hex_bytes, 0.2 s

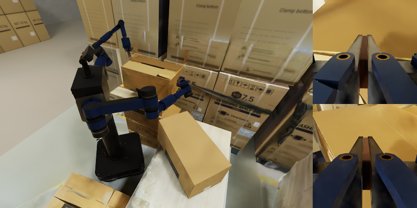R 199 686 1099, 4 48 87, -24 85 -46, 0. L -296 634 1537, 21 88 -43, 59 23 77, 0. Camera 1150, 0 66 75, 100 0 0

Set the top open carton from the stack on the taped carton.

7FD80684B821817811FFF82282787B7DF851802FFF
